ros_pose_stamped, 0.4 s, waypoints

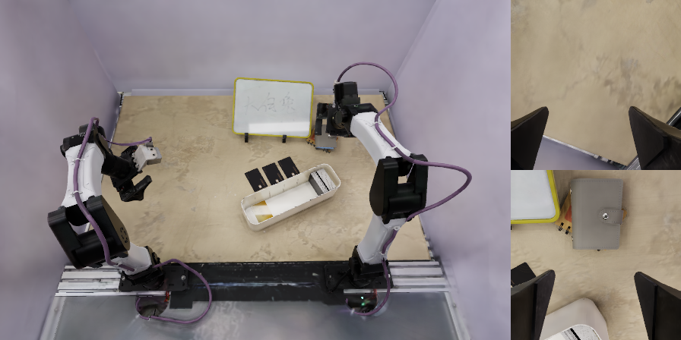R 454 -264 133, 57 -6 -82, -9 -100 0, 87. L 254 367 138, 19 -37 -91, -88 -48 1, 88. Camera -159 13 957, 49 -1 -87, -1 -100 1
right_pose: {position: {x: 0.4544, y: -0.2643, z: 0.1334}, orientation: {x: 0.953, y: -0.044, z: 0.299, w: 0.016}}
right_gripper: {position: 0.0874}
left_pose: {position: {x: 0.2540, y: 0.3668, z: 0.1379}, orientation: {x: 0.841, y: -0.498, z: 0.179, w: 0.113}}
left_gripper: {position: 0.0880}

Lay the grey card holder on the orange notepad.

finished: true
